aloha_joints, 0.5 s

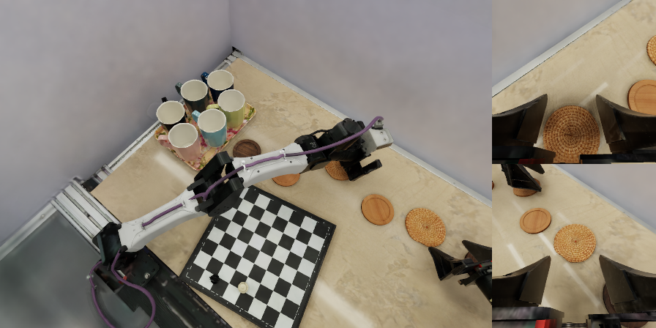R joints -20 129 85 2 -62 -39, 531 -345 64, 62 72 -32, 75 -66 -1, 88. L joints -27 166 148 -9 11 6, 636 -50 34, 69 -57 -44, -64 -77 -1, 88. Camera 142 -1 762, 32 27 -91, 62 -78 -1
[-0.474, 2.894, 2.589, -0.165, 0.190, 0.109, 0.99, -0.346, 2.250, 1.480, 0.040, -1.088, -0.674, 0.99]

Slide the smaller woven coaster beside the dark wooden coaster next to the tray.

[-0.473, 2.903, 2.589, -0.185, 0.198, 0.113, 1.00, -0.347, 2.250, 1.480, 0.038, -1.088, -0.674, 1.00]
